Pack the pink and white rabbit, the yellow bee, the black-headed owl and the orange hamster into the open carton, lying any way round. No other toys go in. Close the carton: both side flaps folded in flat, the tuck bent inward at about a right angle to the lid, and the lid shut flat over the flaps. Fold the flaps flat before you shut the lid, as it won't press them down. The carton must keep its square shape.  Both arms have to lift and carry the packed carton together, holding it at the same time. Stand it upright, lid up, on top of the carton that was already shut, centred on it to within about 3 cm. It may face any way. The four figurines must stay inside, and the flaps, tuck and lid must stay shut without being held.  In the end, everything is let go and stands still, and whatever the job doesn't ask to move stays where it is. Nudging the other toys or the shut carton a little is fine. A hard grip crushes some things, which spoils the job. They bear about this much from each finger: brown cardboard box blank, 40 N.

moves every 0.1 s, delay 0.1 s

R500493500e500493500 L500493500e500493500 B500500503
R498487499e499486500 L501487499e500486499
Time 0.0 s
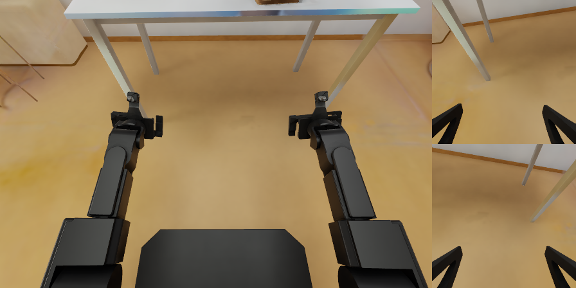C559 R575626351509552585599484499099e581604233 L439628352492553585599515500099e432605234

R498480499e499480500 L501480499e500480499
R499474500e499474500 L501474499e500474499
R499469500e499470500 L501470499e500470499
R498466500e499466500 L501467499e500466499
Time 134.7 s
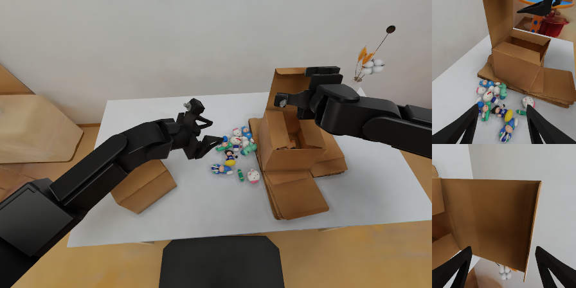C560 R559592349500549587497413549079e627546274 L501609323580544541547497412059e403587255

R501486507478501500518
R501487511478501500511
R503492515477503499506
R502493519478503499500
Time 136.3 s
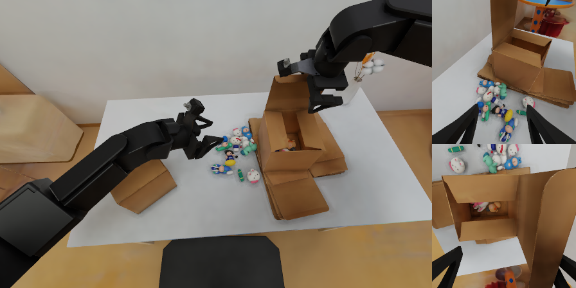C560 R560594339501599514501486599099e619526289 L501609323580544541547497412059e403587255

R499511467506498499500
R497518463505498500500
R496527461505497501500
R497528463506497501500
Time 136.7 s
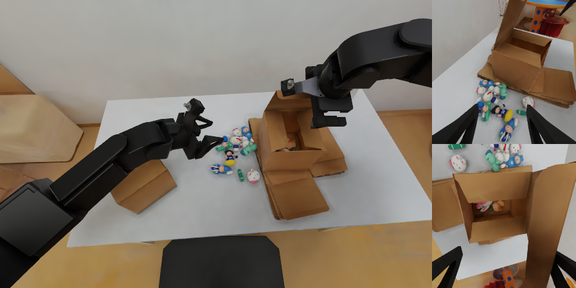C560 R561597329502597525501475597099e625527283 L501609323580544541547497412059e403587255

R497529466506498500500e508516487
R497532468505498500500e505517489
R498532471504497500500
R499533473503498500500
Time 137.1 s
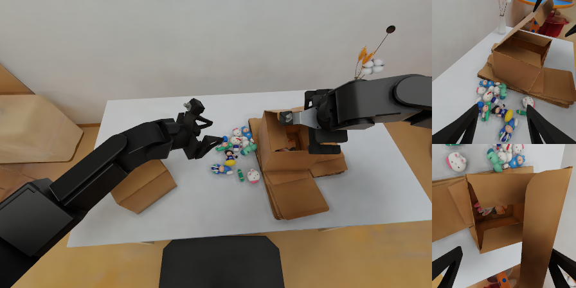C560 R560606321502592538500462592099e628533278 L501609323580544541547497412059e403587255

R500531477502499500500
R499529480502499500500
R501528483502500500500
R501528483501500500500
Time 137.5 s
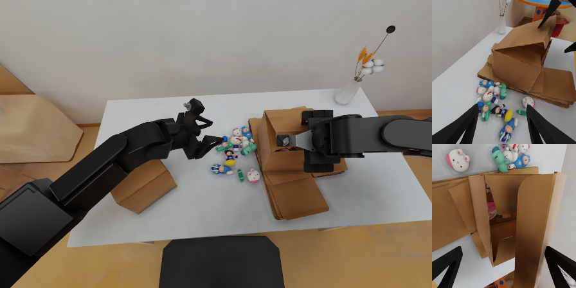C560 R560615316502589545500455589099e629539275 L501609323580544541547497412059e403587255

R501520487
R501513491
R500507496
R500506496
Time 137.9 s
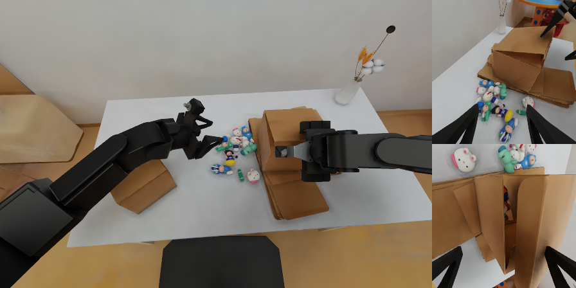C560 R560619313501589546500454589099e629542274 L501609323580544541547497412059e403587255

R500506496
R500506496
R500506497
R501504499
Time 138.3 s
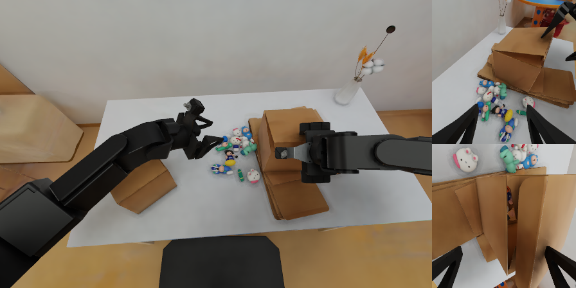C560 R560620312501589546499454589099e629543273 L501609323580544541547497412059e403587255

R502502501
hold
hold
hold
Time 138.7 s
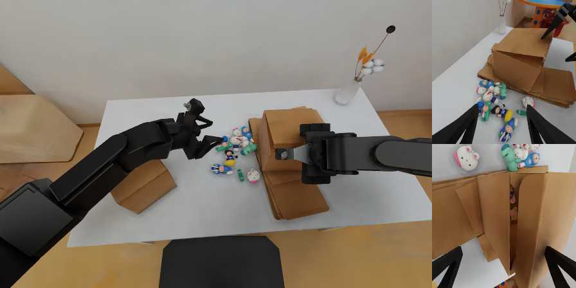C560 R561621312502589545500455589099e629543273 L501609323580544541547497412059e403587255

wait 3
R499504499
R498508497502500499500
R497511496502499498500
R495513492500499499500
R497511495501500499500
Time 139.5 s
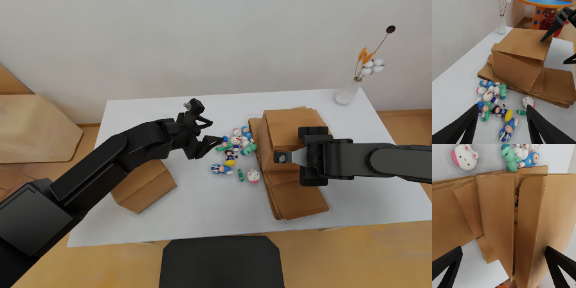C560 R560623312503588548499452588099e628546273 L501609323580544541547497412059e403587255

R499511496
R499512496500499499500
R499512497
R499512497500500500500
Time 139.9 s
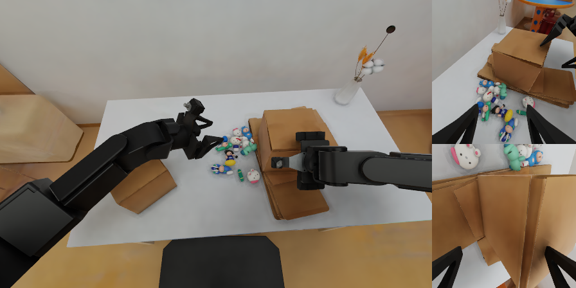C560 R561627311504587550498450587099e627548273 L501609323580544541547497412059e403587255

R499512498
R499508498
R499504498
R499504498
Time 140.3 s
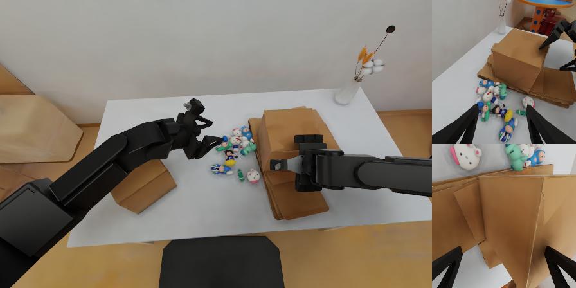C560 R560630311504586551499449586099e626550273 L501609323580544541547497412059e403587255

R499504498
R500503498
R500503498
R500503498
R501503498
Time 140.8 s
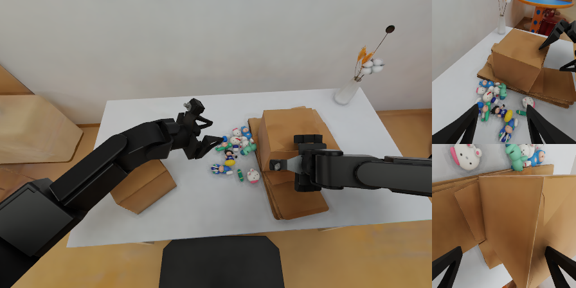C560 R560630311504586551499449586099e627549273 L501609323580544541547497412059e403587255

R501503498
R501503498
R501503498
R501503498
R501503498
R506486497501498501500 L506505502504502502500
R511468496501496503500 L512510503508503504500
R519458500503495506500 L517514503509505505500
R522454513506496508500 L522514504510506505500
R532465525506495509495 L523513507513506506500
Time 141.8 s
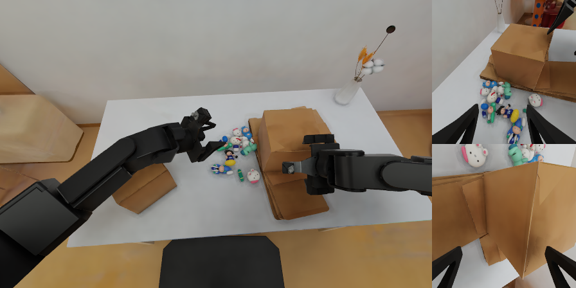C560 R565624308496587550495450586099e632542267 L504613324579544543542512410059e405587256

R539473533507494510495 L524515506515507506500
R555479543508496508490 L526517504515508507500
R560482545508496507490 L525518506515508508500
R554485543509497507490 L525516507514507507500
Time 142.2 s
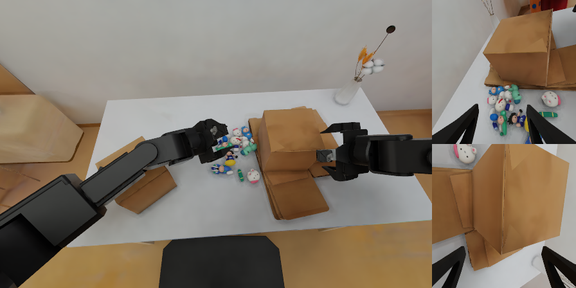C560 R577619316474582550493446584088e640531258 L511620326578543545530537412059e410589261

R546487539508498507490 L523515507512506506500
R529499529507495508490 L525516505511506505500
R518506526509494509490 L526518506511506506500
R504523517507492513490 L531521507511506506500
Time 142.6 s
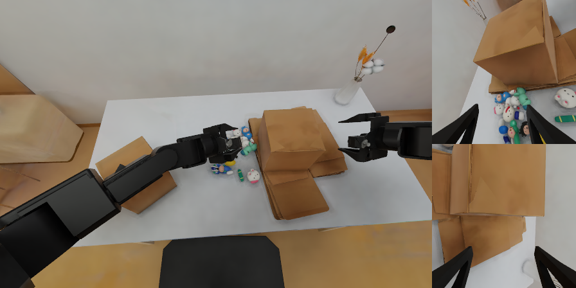C560 R590618327458572555494437578072e641529256 L519626328578541546518557419059e417590266

R491538508506488515490 L534523509511506506500
R492540505504490512494 L531521508509505505500
R498534505503493509500 L526519507508504505500
R504515507503498504500 L514511505504502503500
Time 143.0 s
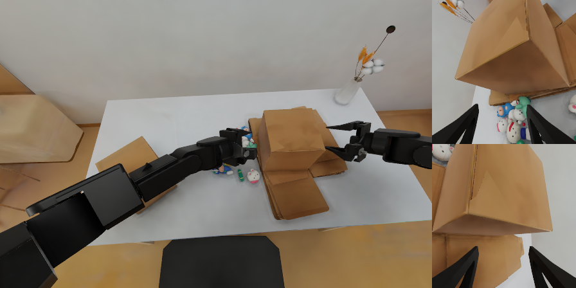C560 R586629330435555552496430571060e636540263 L530634330579540547507570429059e427591271

R506505505 L508504502
R502495503 L504498502
R501494503 L505497502
R501494503 L505497502
R502494503 L505497502
R501494503 L505498502
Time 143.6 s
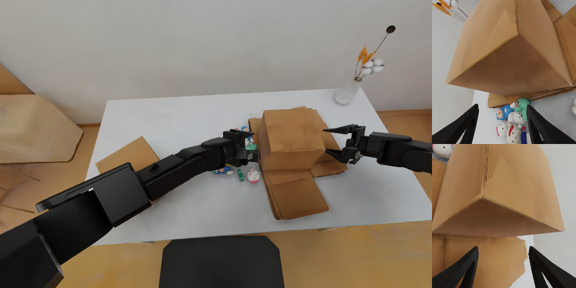C560 R586633331433554551497429570060e634544265 L531636331578541547505571430059e430592273

R501495502 L504499500
R499496502
R498496502
R497497501
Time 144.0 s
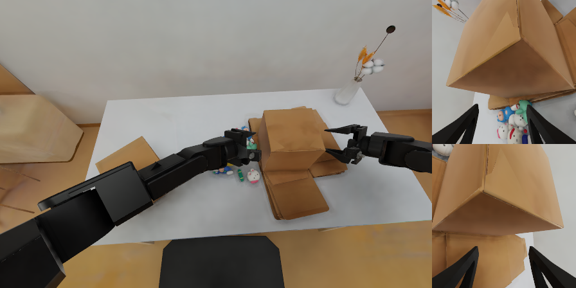C560 R587633331434554552497429570060e634543264 L532636331579540547505571430059e430592273

R498498500
hold
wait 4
R492503501 L509502501
R485506501 L518504501
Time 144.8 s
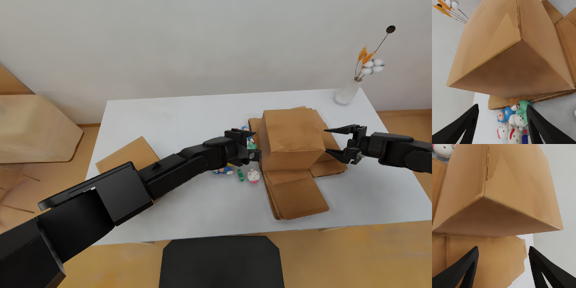C560 R587633331434554552497429570060e634543264 L533636331579540547505571430059e431592273

R481505500 L520503500
R478504499 L515502500
R481503498 L507502502
R484503498 L506501502
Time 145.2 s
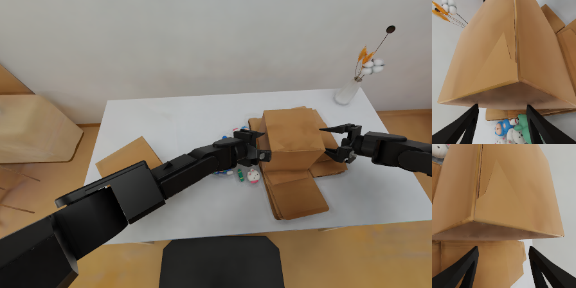C560 R583633332434554553497428569060e633544265 L540637331579540546505571430059e437593274

R488503498 L505500500
R490503498 L503500500
R491503498 L502500499
R491502498 L502499499
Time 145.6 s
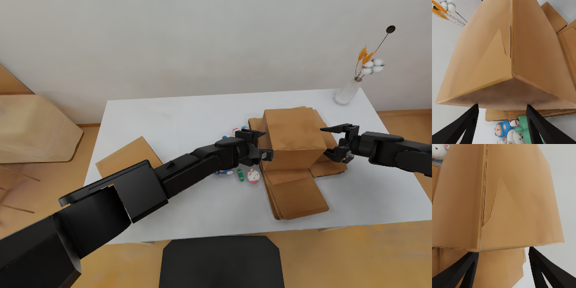C560 R582634332435554553497428569060e633545266 L540637332579540547505571430059e438593275

R491502498 L502499499
R491502498 L502499499
R491502498 L502499499
R491502498 L502499499
R492502498 L502499499
R492502498 L502499499
R492502498 L502498499
R493502498 L502498499
R493502498 L502499499
R493502498 L502499499
R493502498 L502499499
R493502498 L502498499
R493502498 L502498499
R493502498 L502498499
R493502498 L502499499
R492501498 L503497499
R492499498 L503496499
R492493498 L503490499
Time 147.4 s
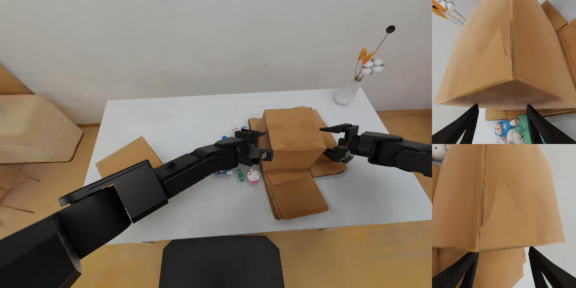C560 R582634332435554554497428569060e633545266 L540638332578541547505571430059e438593275

R491487498 L503485499
R492474498 L503472499
R492464499 L503460499501501496500
R485457502502497503500 L496452499503500496500
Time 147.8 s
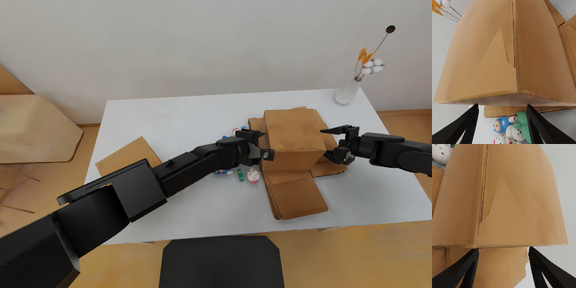C560 R581632330436557552496430572060e634543264 L540636331576545547503570428059e436592275

R477458502502496503500 L489452497503499496500
R465461499502495503500 L477455493503498496500
R458463496502494503500 L471457489503497496500
R456467494502493503500 L469460486502497496500
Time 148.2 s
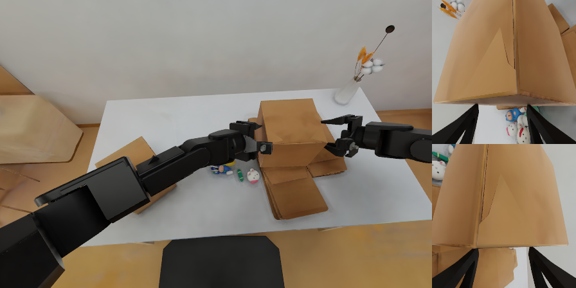C560 R574620330435556551494430571060e637536263 L533624330574545550505571430059e428590274

R458470493501493503500 L472462486502497495500
R465474495501494503500 L478468488502498496500
R462475495502494503500 L477469489502498496500
R460474495501494503500 L474469488502498497500
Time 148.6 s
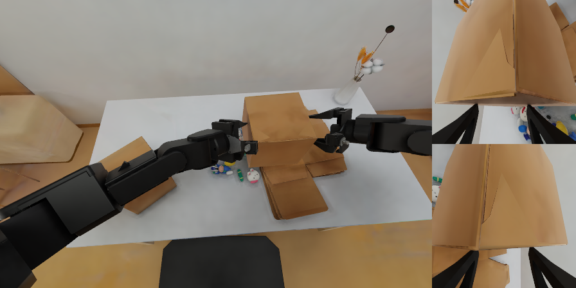C560 R562612328432556547490429570060e636534264 L521616326571544554509571430059e416588269

R461474494501493504500 L475470489502498497500
R461473494501493504500 L476469489502498497500
R460473493501493503500 L475469488502497497500
R461474493501493503500 L476471488503498497500e476492481
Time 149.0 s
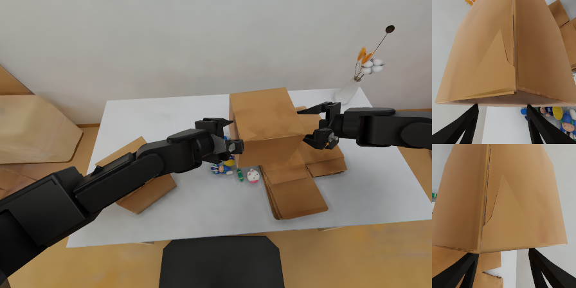C560 R552606328429555544487429569060e635534267 L511609323568545558512571431059e407585264

R461474492501493504500 L475471488502498496500
R459473491501493503500 L474469487502497497500
R462475491500494503500 L476471488503498498500
R460475491501493504500 L475472488503498497500
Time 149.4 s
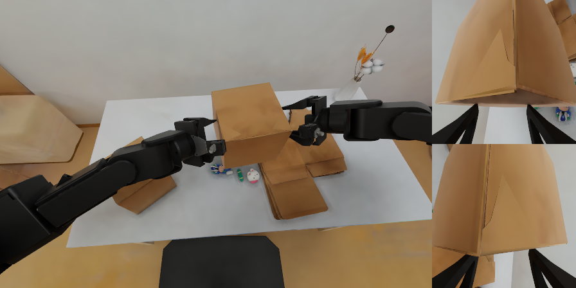C560 R540600326427555541484429568060e632534272 L499603320565545562515572432059e398581257

R458477490501493504500 L473474486502498497500
R461479489500493503500 L476476488502498497500
R460480489500492503500 L475477487502498498500
R458480489501492504500 L473477486502497497500
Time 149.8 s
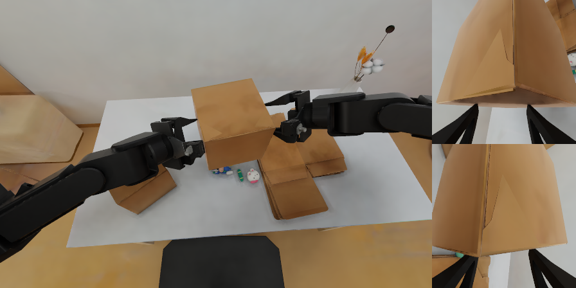C560 R529596325425554537482428567060e628535278 L489598316562544565519572433059e389574251

R461482489501493504500 L476480487503498498500
R461484488500493503500 L476483487502498498500
R458484488500493503500 L473483487502498498500
R460485488501492504500 L476484488502498498500
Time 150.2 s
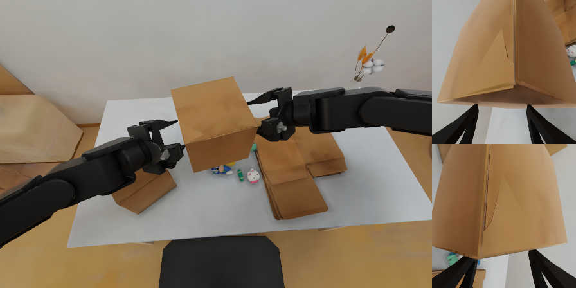C560 R517594324423554534479428566060e622537284 L477595313558544569523572435059e381567244

R461487487500492503500 L476486487502498499500
R460490489500493502500 L476486485502498497500
R461490490500493503500 L478486486502499498500
R462492490500494503500 L478487487502499499500
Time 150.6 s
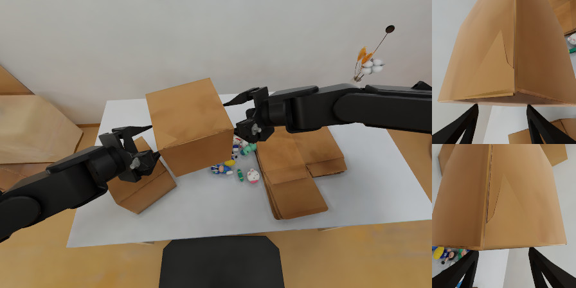C560 R504592321420553529475427564060e614540291 L465595309553544572526573437059e374556236

R461494491500494502500 L478486486503499497500
R463494491500494503500 L480486487502499498500
R463494492500494503500 L480487487502499499500
R462495492500494502500 L479485486502499498500
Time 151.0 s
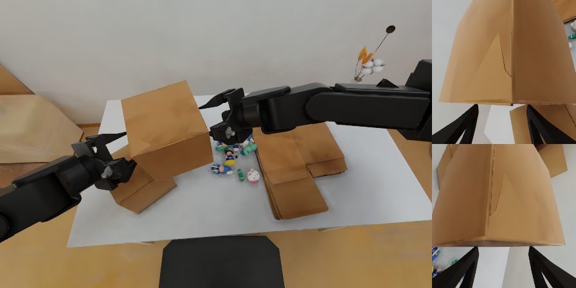C560 R492592320418552525472426562060e604543298 L453595306549543576529574439059e369545231

R463494492500494502500 L481487487
R463494492499495502500 L481488487501500499500e493465495
R462494493500495502500 L478487487502499498500e495464498
R463493491500494502500 L480489489502499499500
